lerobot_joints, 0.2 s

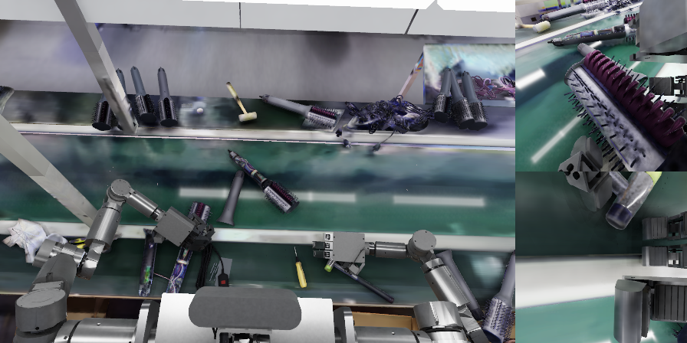R joints -97 59 -107 97 107 -64 68, 317 -298 23, 7 -3 -100, -56 -83 -2, 47, tips -59 -63 139, -70 -116 136, -46 -136 136, -6 -90 64. L joints -124 -68 -67 48 -91 -109 -18, 398 215 59, 60 -7 -80, -20 -98 -6, 79, tips -58 68 138, -81 169 130, -46 169 130, -11 105 33. Camera -14 -9 1227, 48 -1 -87, 3 -100 2
{"right_j1.pos": -97.1, "right_j2.pos": 58.8, "right_j3.pos": -106.6, "right_j4.pos": 97.2, "right_j5.pos": 107.4, "right_j6.pos": -64.4, "right_j7.pos": 68.2, "right_grip.pos": 38, "right_thumb_x.pos": -58.8, "right_thumb_y.pos": -62.5, "right_thumb_z.pos": 139.0, "right_index_x.pos": -69.6, "right_index_y.pos": -116.1, "right_index_z.pos": 136.3, "right_middle_x.pos": -46.4, "right_middle_y.pos": -135.7, "right_middle_z.pos": 135.8, "right_ring_x.pos": -5.6, "right_ring_y.pos": -90.2, "right_ring_z.pos": 64.4, "left_j1.pos": -124.1, "left_j2.pos": -68.0, "left_j3.pos": -66.9, "left_j4.pos": 48.0, "left_j5.pos": -91.3, "left_j6.pos": -108.8, "left_j7.pos": -17.6, "left_grip.pos": 61, "left_thumb_x.pos": -58.0, "left_thumb_y.pos": 68.0, "left_thumb_z.pos": 138.4, "left_index_x.pos": -81.3, "left_index_y.pos": 169.4, "left_index_z.pos": 130.2, "left_middle_x.pos": -46.0, "left_middle_y.pos": 169.3, "left_middle_z.pos": 129.8, "left_ring_x.pos": -11.0, "left_ring_y.pos": 104.9, "left_ring_z.pos": 32.6}

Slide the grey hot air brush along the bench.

{"right_j1.pos": -97.6, "right_j2.pos": 57.3, "right_j3.pos": -106.3, "right_j4.pos": 100.6, "right_j5.pos": 107.4, "right_j6.pos": -63.5, "right_j7.pos": 70.8, "right_grip.pos": 40, "right_thumb_x.pos": -58.8, "right_thumb_y.pos": -63.3, "right_thumb_z.pos": 138.5, "right_index_x.pos": -69.6, "right_index_y.pos": -116.0, "right_index_z.pos": 136.3, "right_middle_x.pos": -46.4, "right_middle_y.pos": -135.6, "right_middle_z.pos": 135.8, "right_ring_x.pos": -5.6, "right_ring_y.pos": -90.0, "right_ring_z.pos": 63.9, "left_j1.pos": -121.9, "left_j2.pos": -67.1, "left_j3.pos": -67.2, "left_j4.pos": 52.2, "left_j5.pos": -93.0, "left_j6.pos": -107.8, "left_j7.pos": -19.4, "left_grip.pos": 39, "left_thumb_x.pos": -57.9, "left_thumb_y.pos": 68.1, "left_thumb_z.pos": 138.4, "left_index_x.pos": -81.3, "left_index_y.pos": 169.4, "left_index_z.pos": 130.3, "left_middle_x.pos": -45.9, "left_middle_y.pos": 169.1, "left_middle_z.pos": 129.8, "left_ring_x.pos": -11.2, "left_ring_y.pos": 104.9, "left_ring_z.pos": 32.3}
